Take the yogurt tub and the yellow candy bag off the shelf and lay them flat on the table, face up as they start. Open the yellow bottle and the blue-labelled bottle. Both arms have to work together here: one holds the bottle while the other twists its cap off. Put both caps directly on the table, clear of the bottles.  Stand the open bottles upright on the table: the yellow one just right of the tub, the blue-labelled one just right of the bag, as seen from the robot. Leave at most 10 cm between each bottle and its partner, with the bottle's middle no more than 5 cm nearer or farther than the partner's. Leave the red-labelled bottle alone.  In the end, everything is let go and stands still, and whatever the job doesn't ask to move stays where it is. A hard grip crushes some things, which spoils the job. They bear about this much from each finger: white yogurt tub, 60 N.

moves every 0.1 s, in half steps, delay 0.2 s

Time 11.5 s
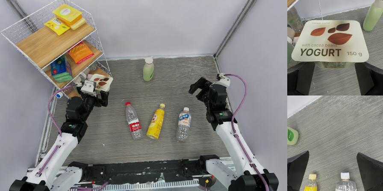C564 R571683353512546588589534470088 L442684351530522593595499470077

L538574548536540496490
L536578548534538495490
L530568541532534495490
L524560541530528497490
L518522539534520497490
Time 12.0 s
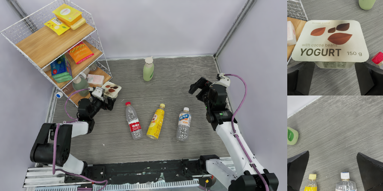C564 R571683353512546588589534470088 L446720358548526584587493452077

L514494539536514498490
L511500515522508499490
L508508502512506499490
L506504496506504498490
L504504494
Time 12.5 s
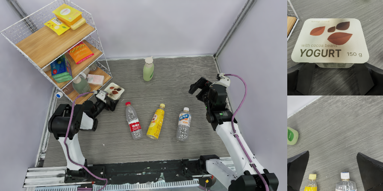C564 R571683353512546588589534470088 L448727364555516582583498445077

L504502492
L504502492
L504502492
L504502492
L504502492
L504502492
L502502492
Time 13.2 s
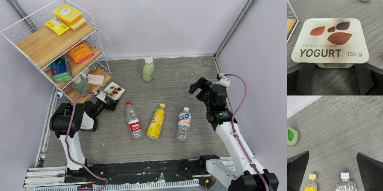C564 R571683353512546588589534470088 L448728364555515582583498444077

L502502494
L502502494
L502502496
L502502496
hold
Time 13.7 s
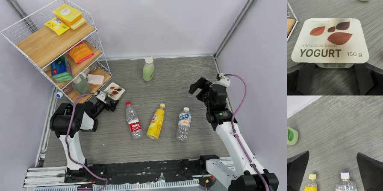C564 R571683353512546588589534470088 L449728363556515582583498444077

hold
hold
hold
L500502500500498500514
L500502500500498500512
L498502500500498500511
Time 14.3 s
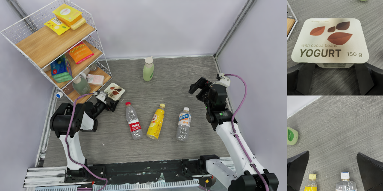C564 R571683353512546588589534470088 L449728363556515582583498444077

L496496506
L496492506
L498492506
L498494506
L494496494498500504500
L489500479494502506500
L472494455486500507500
L457488434478498509500
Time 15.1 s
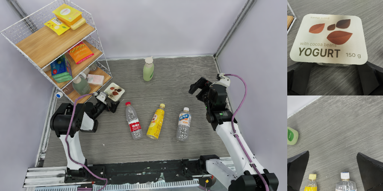C564 R571683353512546588589534470088 L448729362556516581583497444087

L447456432478488509500
L451428440480482509500
L464394454488478507500
L468378463490472508500
L467376467488466507500
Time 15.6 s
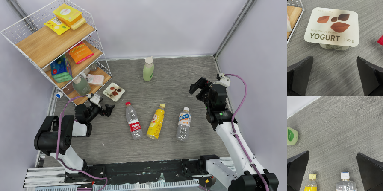C564 R571683353512546588589534470088 L441715352550523584586496450087

L467380467486464505500
L471372473486462503500
L469364475488460503500
L467362475488460501500
L465362472488460501500
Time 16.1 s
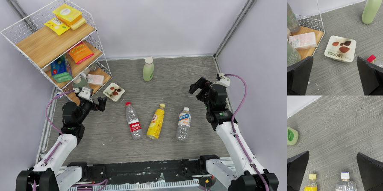C564 R571683353512546588589534470088 L437680348532516593594502467087

L459360480492454502500
L457354486496450502500
L454358508502442502500
L449360528506436500500
L451382564506428500500
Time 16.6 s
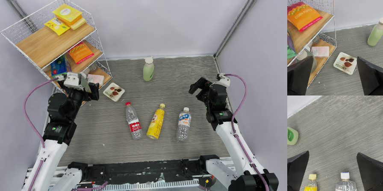C564 R571683353512546588589534470088 L433644347510510599599502490087

L452400590504422500500
L455422608502426502494
L453432610504430502494
L440444597504442500494
L430440585508452500500
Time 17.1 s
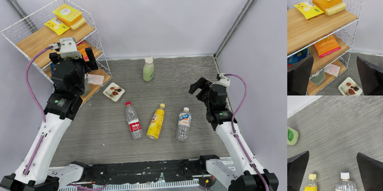C564 R571683353512546588589534470088 L429625368473505596596502527082

L411458572506464500500
L393480565502468500500
L404494546498476502500
L426496535496482502500
L463496514496490502500
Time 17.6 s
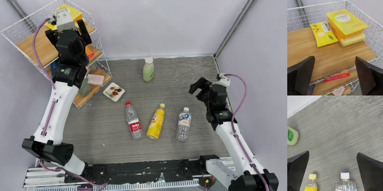C564 R571683353512546588589534470088 L414617386451500587587499549081

L482492501
L492494494
L492494492
L492492492
L490492492
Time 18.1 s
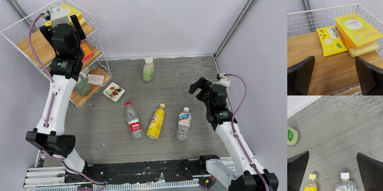C564 R571683353512546588589534470088 L411618389449501586586499551081

L492492494
L492496496
L494500498
L496504500
L498504500
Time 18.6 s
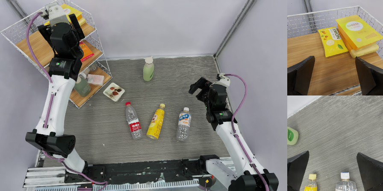C564 R571683353512546588589534470088 L410616388448501585585499552081

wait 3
L498504510500504500500
L493506518500508500500
L479508533500510500500
L466508549500514500500
L457504556502514500500
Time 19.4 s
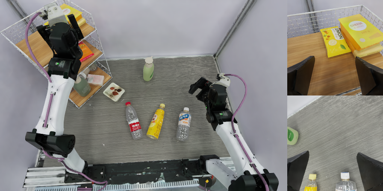C564 R571683353512546588589534470088 L407618389447502585585500553081

L453506558502514500500
L466506549504512500500
L478504537506512500500
L499512522504512500500
L509512514506512500500
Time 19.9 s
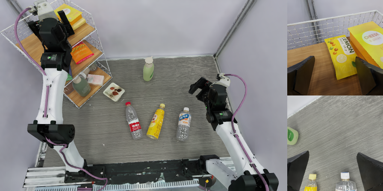C564 R571683353512546588589534470088 L395621398447502585585500553081

L514516509504510500500
L514518503500508500500
L512516499496508500500
L512516499494508500500
L512514495494508500500
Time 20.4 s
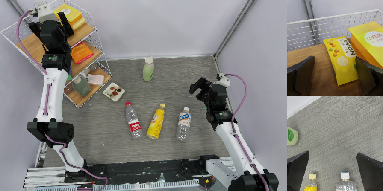C564 R571683353512546588589534470088 L395622400449499586586498551081

L511512488496508500500
L507512476496508500500
L504510464494508500500
L498510454494508500500
L494510450492506500500
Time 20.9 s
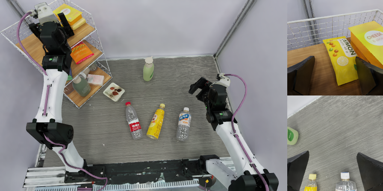C564 R571683353512546588589534470088 L395622398450498586586498550081

L492514448492506500500
L494516450490504500500
L498508460490506500500
L501500472490504500500
L503488480492498500500
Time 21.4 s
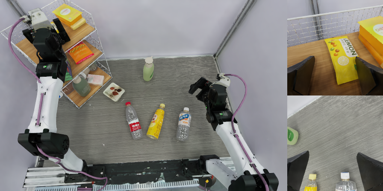C564 R571683353512546588589534470088 L393622389450499586586498550081

L501474480494488500500
L523474489496482500500
L544484502500476500500
L561506515496484500500
L563516519496490500500
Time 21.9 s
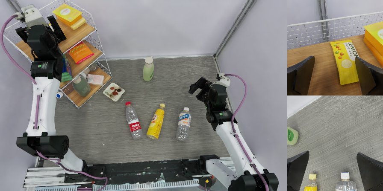C564 R571683353512546588589534470088 L393616387443499582582498557081

L534512509496492500500
L512500499500494500500
L502490492
L502488492
L506488494
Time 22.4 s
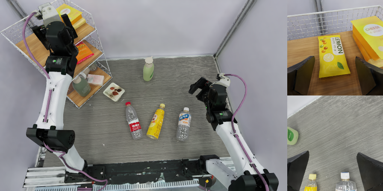C564 R571683353512546588589534470088 L400620390440502580580501560081

L506488494
L506488496
L506488496
L506488496
L506490496
L504490496
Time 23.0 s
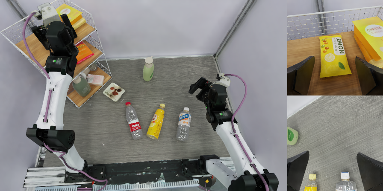C564 R571683353512546588589534470088 L400620390439502580580500561081

L502492496
L500492496
L500492496
L500492496
L500492496
L500492496
L500492496
L500494498
L500494498
hold
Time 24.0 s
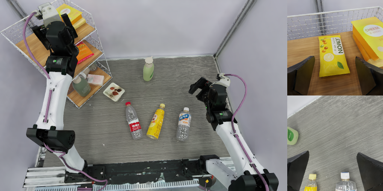C564 R571683353512546588589534470088 L401619390440501580580500560081

hold
hold
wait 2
R493518484488504499500 L488506497500488500500
R487534469476508497500 L478510495502474500500
R450550448458508496500 L478522505502472500500
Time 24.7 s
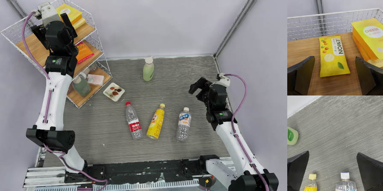C564 R571683353512546588589534470088 L400618390439501580580500561081

R419556434446506494500 L483540523502476500500
R391550429438502493500 L486560535496484500500
R385546425436502491500 L488576542490490502500
R387548419434504489500 L490572536488494501500
R388552413433506487500 L493566530488496501500
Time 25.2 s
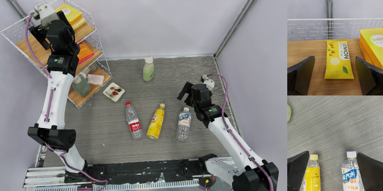C564 R551692343508570571592522468088 L398617389430497572572496569081

R390550417435504487500 L493562526488496501500
R391546423439504485500 L493562526488496501500
R418532444452502488500 L493562526486498501500
R438518459466502491500 L493560526486498501500
R475504471480504495500 L495560526486498501500
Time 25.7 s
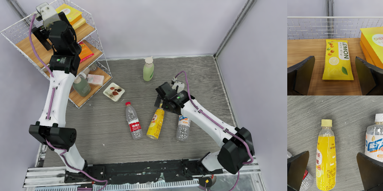C564 R524703333511590542595503469088 L397618389430497571571496570081

R495492478488504495500 L495558526486498501500
R503490482492504498500 L495556524488498501500
R503490486494504498500 L497544518490500500500
R500488490 L498522508
R502490490 L498502500
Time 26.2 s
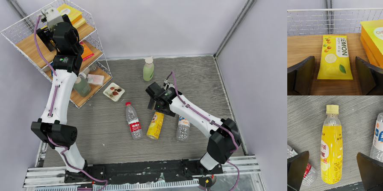C564 R521704330512593535595499468088 L398625392430500571571500570080

R500492492
R502498492
R500500494
hold
hold
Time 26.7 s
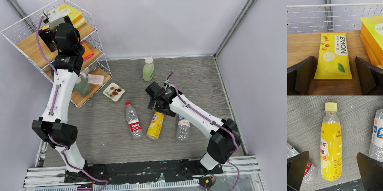C564 R521703329514593533594498466088 L398625393430500571571500570080

hold
hold
hold
R489508483488498505500 L498500498498500502460
R480518465475498513500 L498500498498500502460
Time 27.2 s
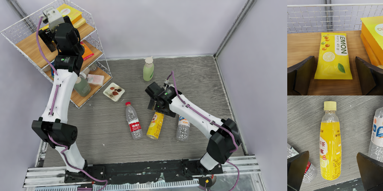C564 R521703329514594532594498466088 L397625393429500571571499571080

R466538444455498520500 L500500498498500502460
R459556428439498525500 L500500498498500502460
R463568432439500525500 L500492496500498504460
R469574441443502524500 L502482496502498506460
R482572459461504518500 L511472488504502506490
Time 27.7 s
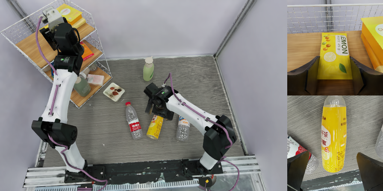C564 R515711321505599510595499469088 L397625393430500571571499570056

R493576472473504511500 L521460483508504506490
R501580478486502505500 L548462454506512504490
R503578484492500504500 L571464425504520502490
R507566486494500502500 L599466396502528502490
R511552488494502502500 L613466389500532500490
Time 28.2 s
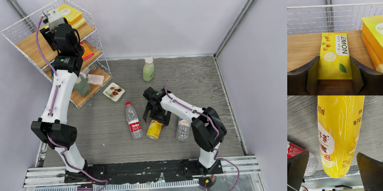C564 R513725315499600492594498467088 L401625386432501573573503568056

R510534490 L613466389502534498490
R510520490 L609468391502534496490
R510514492 L605474392504540492490
R512512493 L605476394506546490490
R512512491 L589494390507560488490
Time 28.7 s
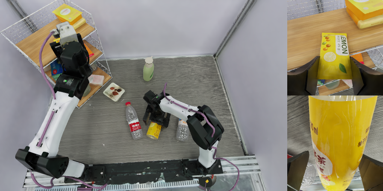C564 R512729315498600492594499467088 L420624367448506585585509552056

R512512491 L575506387505570488490
R512510491 L545526378505582486490
R508506494 L532532375505592484490
R506502498 L513544384509590486490
L509548396511588488490
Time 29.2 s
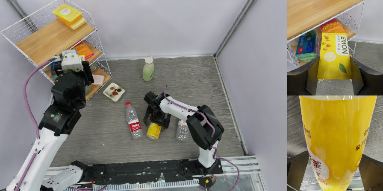C564 R513730313499599490594498467088 L429631343485513598599507514056

L515564423512582495490
L515572439516576499490
L520596463516572505490
L521600475522568507490
L521598483530564511490
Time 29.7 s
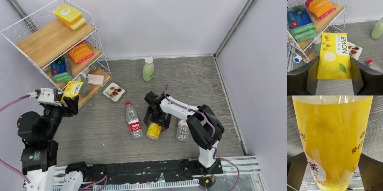C564 R514730313498599490594498466088 L419653325516517597599498484056

L517596487533562517490
L509598488535558522490
L502602492535558526490
L498616492529554523490
L496628490525550521490
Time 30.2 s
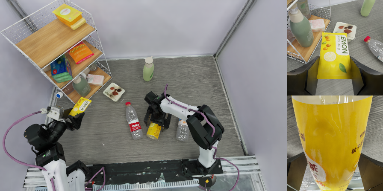C564 R514730313499599490594498466088 L416685322541516590591495459056

L499622484523546517490
L501616482523542515490
L498592490525536515490
L494570500527532515490
L487544513531524515490
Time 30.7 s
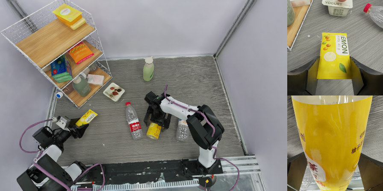C564 R514730313499599490594498466088 L414718317559520578581488443056

L489536516528516509490
L504520508522510503490
L508506506518506499490
L504502506514504503490
L502500504510504502490
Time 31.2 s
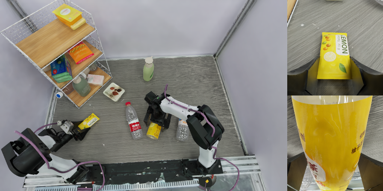C564 R514730313499599490594498466088 L412727318565516574576494435056

L502500504508502502490
L500498504506502502490
L500498504
hold
L500498504
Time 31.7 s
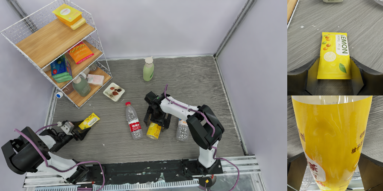C564 R514730313499599490594498466088 L412728318566515574575497434056

hold
hold
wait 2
R500500502500500500460 L500498502502500502533
R500500502500500500460 L500498502502500500533
R500500502500500500460 L500498500500500500530
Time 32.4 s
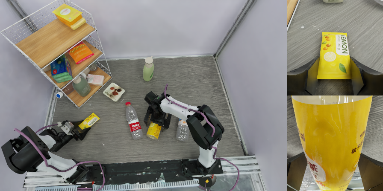C564 R514730313499599490594498466076 L412728318566514574575498434057

R498500502500500500460 L502498496
R498500502500500500460 L504500496
R498500502500500500460 L504498498
L504498498
L509490484486500495500
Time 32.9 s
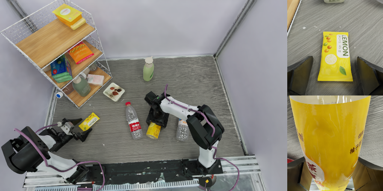C564 R514730313498599490594498466059 L412727319565514574575499434087

L517482471474500493500
R504484494498500498490 L502452492472494505500
R511470488494500494490 L483428519475490519500
R508444502504494494490 L508422538475486527500
R503418522516490497490 L542434546469484527500
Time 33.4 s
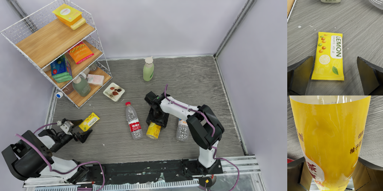C564 R514729313499599489594497467059 L413719318564523574576497435087

R496404552540478498490 L578444551463482526500
R495400572558468499490 L588448556461478528500
R494406580570460497490 L589444564463476530500
R490412582576454495490 L581428576468474537500
R482414589582452496490 L575420573468474541500
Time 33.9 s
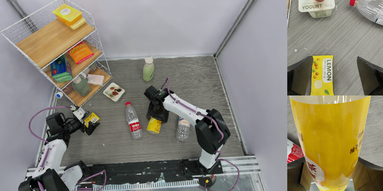C564 R514715321499600509597503477059 L433707325563544564571500430087

R478414595586452496490 L573420565466476545500
R476418597588454496490 L562418555466476547487
R472420599588456496490 L552416544468480549487
R460424600590456498490 L537416532470480547480
R447422602594456502490 L529416525472484547489
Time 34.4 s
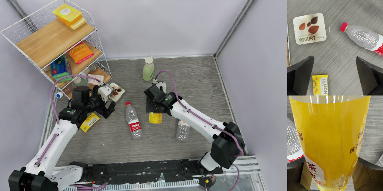C564 R512701335490585551599507509059 L456686338550567555570506429075

R436424599596456504490 L519426515472486545483
R428422599598454506490 L514432507472488543489
R418422596602456508490 L510442502476488539485
R412424592604456511490 L508446502478490535492
R402438588602454510490 L510456510489492526492
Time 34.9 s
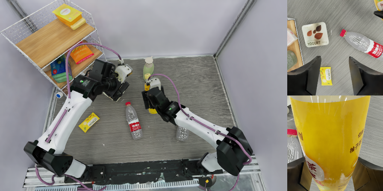C564 R506697349472555579593494537059 L467668345534582546570510429052

R396456582598452508490 L513460521499494516500
R397472574596450508490 L500482510499494512500
R401472566596450508490 L492490506502494510500
R409474564592450510490 L488498501502494510500
R417472564590454510490 L490496506504494508500
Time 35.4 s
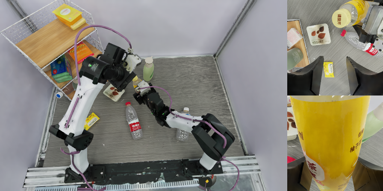C564 R489702363448519583578472555059 L471661348528586542569512429045

R429458559575464513490 L495494512508494504500
R444448548561474515490 L497494514508494504500
R461436520545482516490 L499494512508496502500
R474434507533488515490 L501496512508496502500
R484444499523492513490 L501496512506498500500
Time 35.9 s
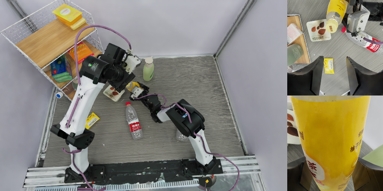C564 R480710374433496574567454558059 L470661347525587542570514430045

R490458500518494511490 L502496510
R490464500514496511490 L502498506
R492466502514496511490 L502498504
R494470502512498509490
R496480500508498506490
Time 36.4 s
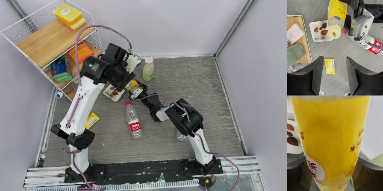C564 R478705374431489572567452557059 L470661349524586544570516431045

R498492500
hold
hold
R500506500
hold
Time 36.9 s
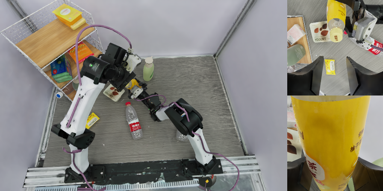C564 R478702374431484570568452555059 L470660349524586545570516431045

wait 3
L506506510502500498500
L513510523506500496500
L519532531506500496500
L523552533
L519556531504500498500
L517534527508500496500
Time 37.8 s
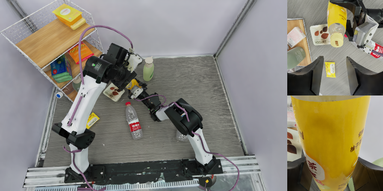C564 R478702374431484570568452556059 L472668352523587543570516431045

L513508521510500494500
L509498512510500494500
L504492504508500496500
L500492498
L500482496506500498500
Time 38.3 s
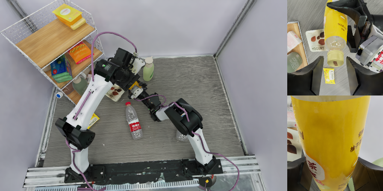C564 R478702374431484570568452556059 L474676356523587543570516431045

L498480494506500498500
L498480494
L498480494
L498482494
L498484494
L498490494
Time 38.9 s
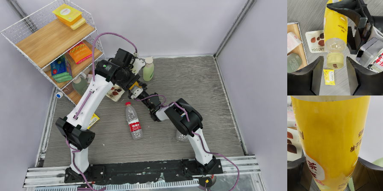C564 R478703374431484571568452556059 L474675356523587544570516431045

L500498498
L500504500
L500508502
L500508502
L500506502
